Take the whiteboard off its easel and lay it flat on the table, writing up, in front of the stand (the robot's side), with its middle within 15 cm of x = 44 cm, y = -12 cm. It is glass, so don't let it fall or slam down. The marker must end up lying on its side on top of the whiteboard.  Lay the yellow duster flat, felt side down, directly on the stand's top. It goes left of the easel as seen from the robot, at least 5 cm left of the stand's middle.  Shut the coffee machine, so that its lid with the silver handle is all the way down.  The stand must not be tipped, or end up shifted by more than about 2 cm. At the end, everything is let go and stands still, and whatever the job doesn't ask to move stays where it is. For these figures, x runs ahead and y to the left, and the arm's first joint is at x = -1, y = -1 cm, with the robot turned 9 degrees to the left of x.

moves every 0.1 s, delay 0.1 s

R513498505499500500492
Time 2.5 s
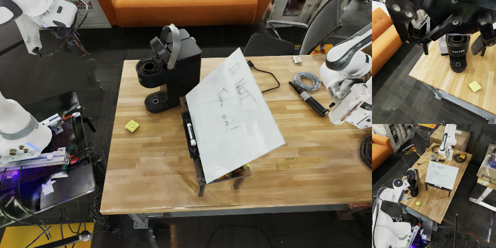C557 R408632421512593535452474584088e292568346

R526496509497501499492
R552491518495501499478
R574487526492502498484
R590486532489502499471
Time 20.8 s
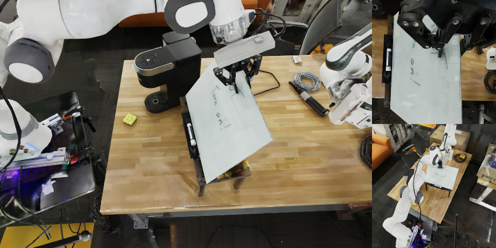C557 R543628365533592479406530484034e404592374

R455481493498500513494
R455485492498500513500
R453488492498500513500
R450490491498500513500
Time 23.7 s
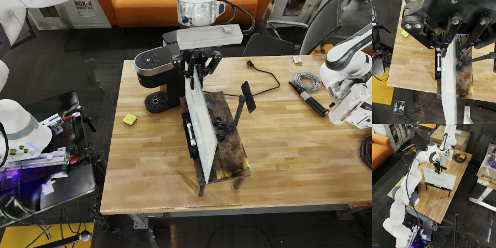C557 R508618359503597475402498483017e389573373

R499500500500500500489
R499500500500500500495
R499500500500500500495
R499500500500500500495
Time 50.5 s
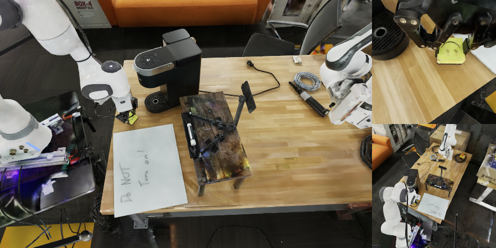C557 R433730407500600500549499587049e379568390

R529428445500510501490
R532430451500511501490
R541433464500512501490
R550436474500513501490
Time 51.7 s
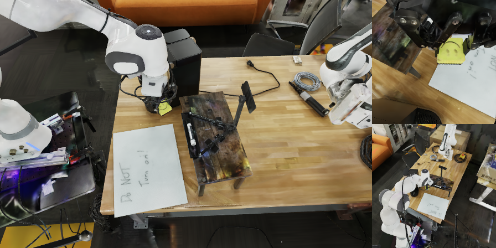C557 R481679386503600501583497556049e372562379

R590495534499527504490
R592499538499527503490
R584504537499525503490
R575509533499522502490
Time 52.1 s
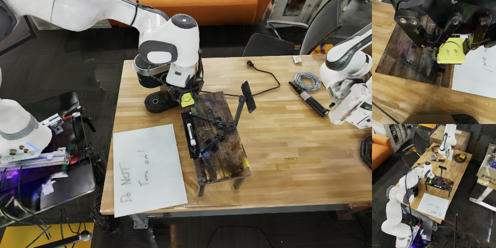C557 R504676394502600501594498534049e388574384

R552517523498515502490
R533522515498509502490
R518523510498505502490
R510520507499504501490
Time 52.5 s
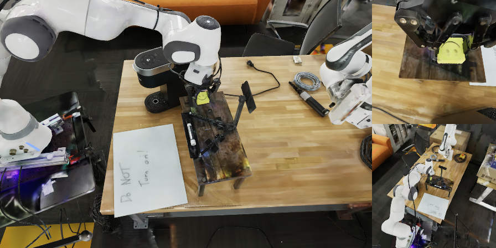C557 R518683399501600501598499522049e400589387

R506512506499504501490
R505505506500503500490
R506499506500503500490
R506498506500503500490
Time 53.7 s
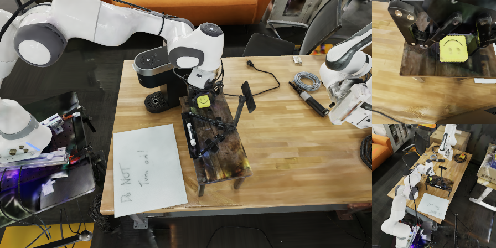C557 R520689401500600500598500519075e403594389

R499497499
R499499498
R499500498
hold
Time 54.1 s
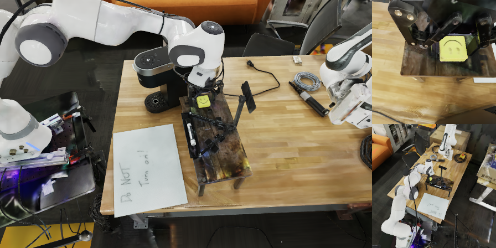C557 R520688401500600500598500518075e403595389

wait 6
R499486500
R499472500
R493462485500500501489
R487456470500500502489
R478466448499499504475
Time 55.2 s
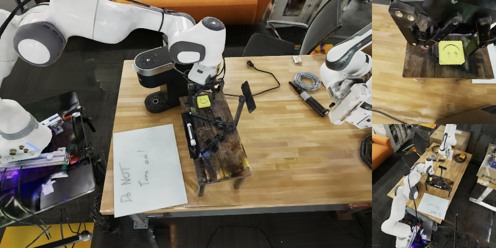C557 R520683399499600500598501518068e403593388

R471479432499498506484
R464491422499498508469
R461498420499498508479
R465499436499497507477
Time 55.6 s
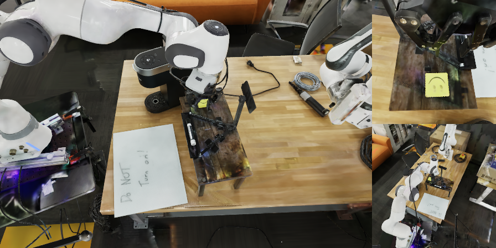C557 R515676380493600499598507516044e401588382

R469498453499497505483
R477496476498496503493
R483495491498496502500
R487495499498496501500
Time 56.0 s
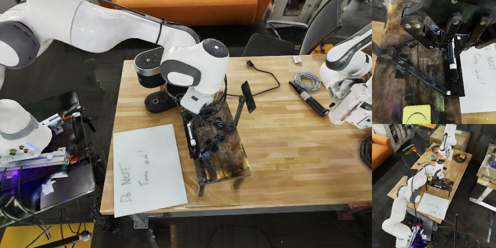C557 R509677365489599500598511515024e399585377

R489495500498496501500
R490495499498497501500
R490495498498497501500
R492495498499497500500
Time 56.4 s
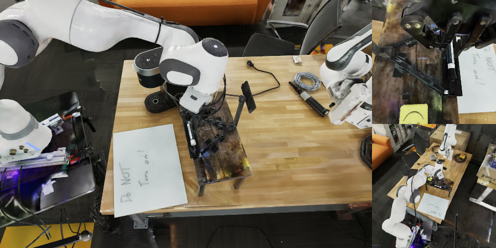C557 R508677365488599499598512516024e399585377

R494497499
R497498499
hold
R502502500
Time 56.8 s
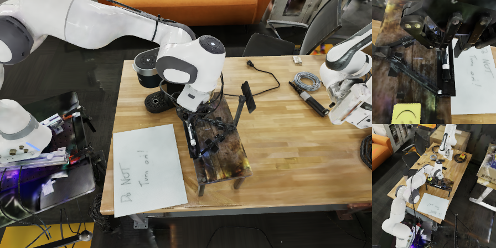C557 R505676365487599498597513519024e397582377

R504503501
R504503501
R504501501
R503501500
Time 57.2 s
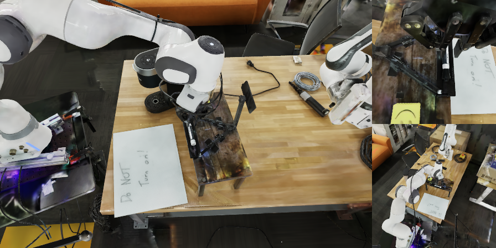C557 R505676365488599498597512519024e397582377

R502500499
R502501499
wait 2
R500510497
R498520496
R497525495
R497527495
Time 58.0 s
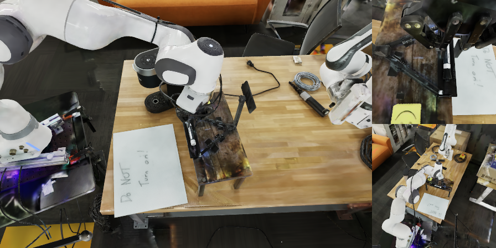C557 R505678365488599498598512519024e397582377

R498523497
R499518498
R499515499
R500514500
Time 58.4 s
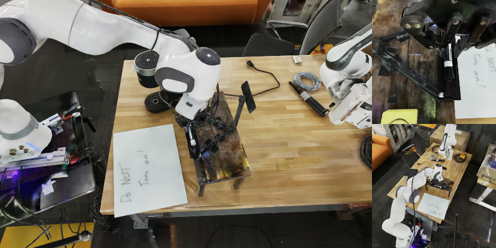C557 R504685364488599497598512518024e398583378

R500510500
R501508500
R500508500501500500476
R500508500501500500476
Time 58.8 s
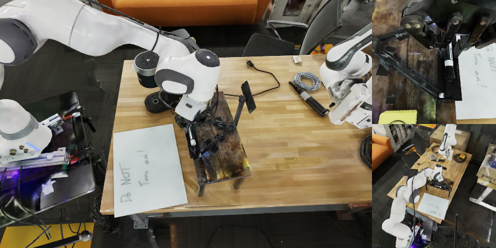C557 R504686363488599497598512518023e398583378

R500508500501500500479
R500508500501500501484
R500508500501500501484
R500508500501500501484
R500508500
R500508500
R500508500
R500508500
R500508500
R500508500
R500508500
R500508500
R500508500
R500508500
R500508500
R500508500
R500508500
R500508500
R500508500
R500508500
R500508500
R500496500
R500485500
R498475500
R495465499
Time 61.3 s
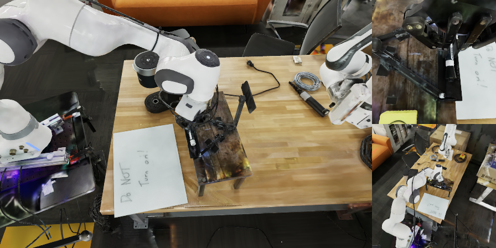C557 R505685363488599497598512518016e397583377

R471468495501500499490
R447474490501500497490
R428492485501500496490
R416507484501500495490
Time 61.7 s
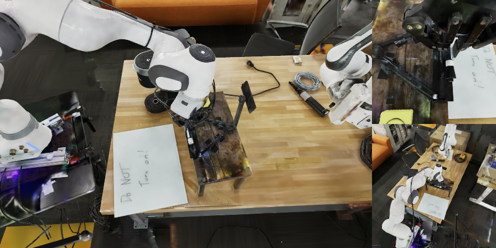C557 R500680362491600498598510518016e393577377

R418529485502500496490
R425546487502499496490
R435559486501499496490
R444565486501500496490
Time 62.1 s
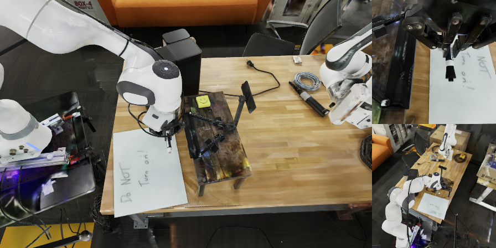C557 R478694356495600498598505519016e381567375

R451567485502501496490
R458566485502501496490
R472563488502501497490
R485561492
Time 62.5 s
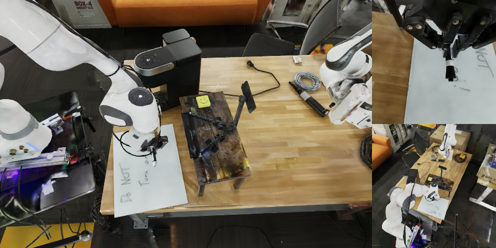C557 R465713352498600499598502520016e382568374

R497552496
R504544498
R508531499
R511521498
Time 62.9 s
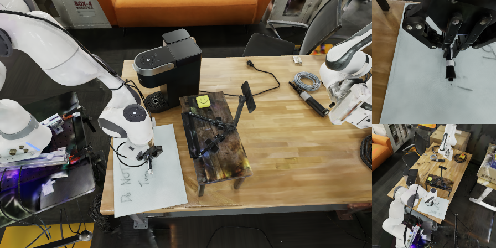C557 R459729351499600499598501520016e390574373

R513513498
R513508497
R512504497
R511502497
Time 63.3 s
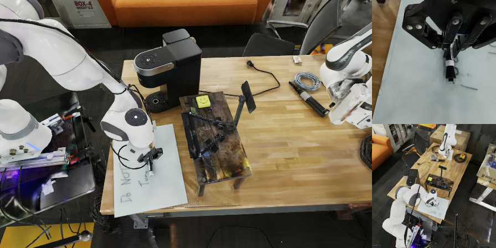C557 R459734352499600499598501520016e393578372

R511501497501502499514
R511501497501502499506
R509501498501501499506
R506501499
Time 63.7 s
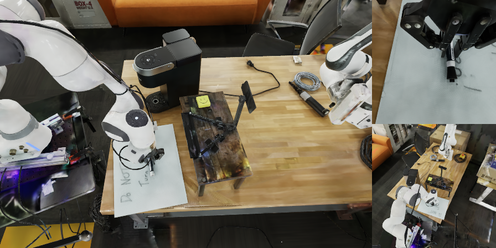C557 R461734351500600499598500519023e394578372

R502500500
hold
hold
R498499501
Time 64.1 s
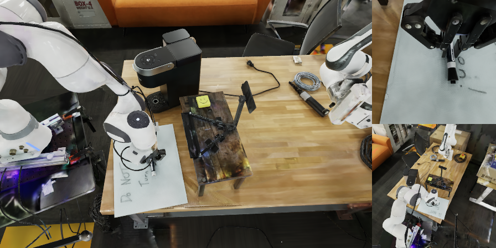C557 R463735351501600500598500519021e395579372

R498499501
R498499501
R498499501
R498499500500500501519
R499499500500500501519
R499498500500500501515
R500498500500500500506
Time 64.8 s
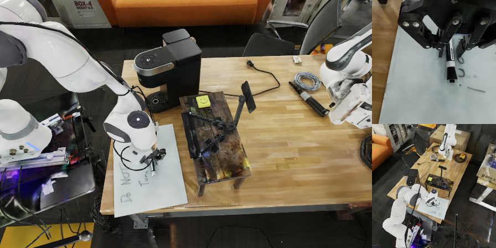C557 R462735351500600500598500519037e395579372

hold
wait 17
R498489500
R499478500
R495458499500500500511
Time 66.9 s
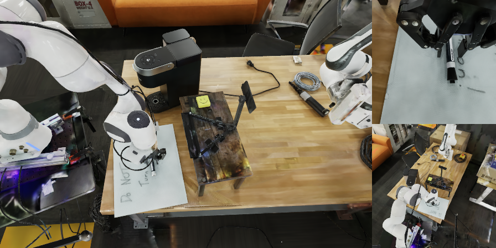C557 R463734351500600500598500519040e393578372

R492441499500500500511
R487431499500500500522
R483427500500501500513
R482439501500502500517
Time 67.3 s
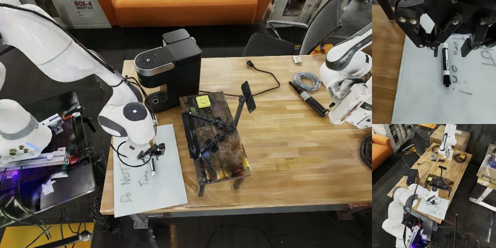C557 R462719349500600500598500520058e385570372

R484453501500502500507
R488473502499502500505
R493488501
R496498501
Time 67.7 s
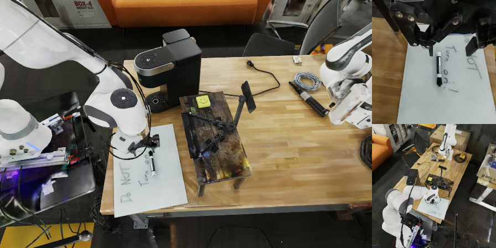C557 R458704350500600502598499520070e373562372

hold
R501502499
R503500498
R503500498
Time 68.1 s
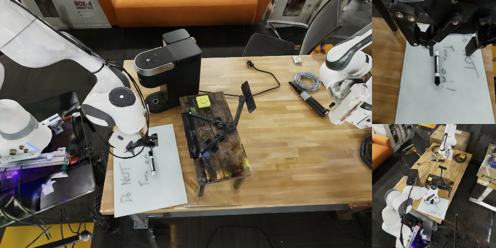C557 R457704350500600501598500519070e372561372

R503500499
R503500499
R503500499
R503500499
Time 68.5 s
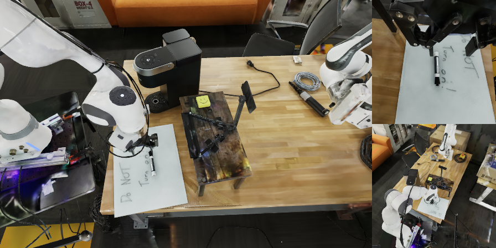C557 R457704350499600500598500518070e372561372

R503500499
R503500499
R503501499
R502501499
R502501499
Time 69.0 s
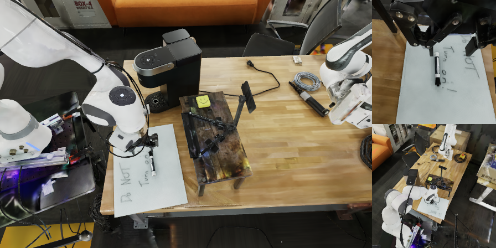C557 R457704350500600500598500518070e372561372

hold
hold
hold
hold
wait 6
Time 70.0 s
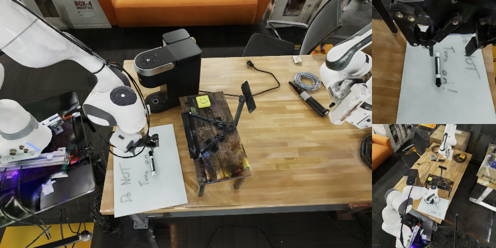C557 R458704350500600500598500518070e372561372

hold
hold
hold
hold
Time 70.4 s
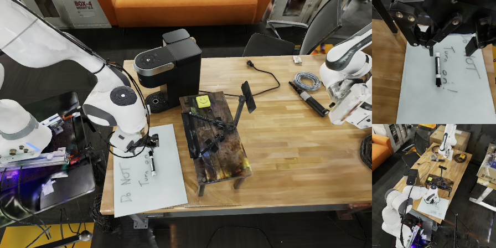C557 R458704350500600500598500518070e372561372

done
